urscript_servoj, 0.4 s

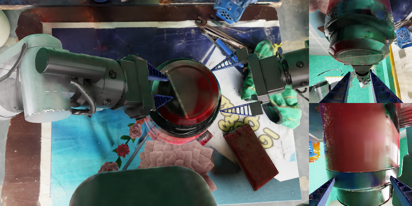R joints -38 -75 40 -65 -150 91 -20, 324 -255 205, -8 89 -45, -100 -9 0, 103. L joints -64 34 -28 -119 80 81 -87, 312 -109 310, 5 -71 -70, 100 7 -1, 39. Camera 148 -13 977, 20 -10 -98, -10 -99 8
servoj([-0.6669, -1.3067, 0.7059, -1.1347, -2.6219, 1.5899, -0.3513]) # right
rq_move(1) # right
servoj([-1.1207, 0.5888, -0.4849, -2.0703, 1.3918, 1.4141, -1.5207]) # left
rq_move(160) # left

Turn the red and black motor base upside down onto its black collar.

servoj([-0.6846, -1.4108, 0.7494, -1.3542, -2.6603, 1.4434, -0.2738]) # right
rq_move(0) # right
rq_move(159) # left
